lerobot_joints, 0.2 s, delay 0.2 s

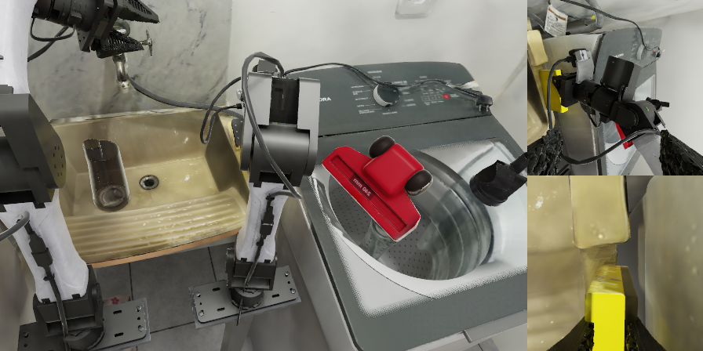R joints -17 96 60 -36 -3 -15, 341 -245 590, 31 -6 -95, -5 -100 4, 17. L joints -4 102 120 -80 59 -17, 351 -22 899, 18 -87 -47, -15 -49 86, 63. Camera -250 1 1253, 57 -29 -77, -29 -95 14
{"right_j1.pos": -17.2, "right_j2.pos": 95.5, "right_j3.pos": 60.3, "right_j4.pos": -36.5, "right_j5.pos": -2.6, "right_j6.pos": -15.1, "right_grip.pos": 18, "left_j1.pos": -4.0, "left_j2.pos": 101.9, "left_j3.pos": 120.0, "left_j4.pos": -80.4, "left_j5.pos": 58.8, "left_j6.pos": -17.4, "left_grip.pos": 67}

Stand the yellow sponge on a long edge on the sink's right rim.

{"right_j1.pos": -16.3, "right_j2.pos": 95.3, "right_j3.pos": 60.4, "right_j4.pos": -37.1, "right_j5.pos": -2.3, "right_j6.pos": -14.2, "right_grip.pos": 16, "left_j1.pos": -4.0, "left_j2.pos": 101.9, "left_j3.pos": 120.0, "left_j4.pos": -80.3, "left_j5.pos": 58.8, "left_j6.pos": -17.4, "left_grip.pos": 67}
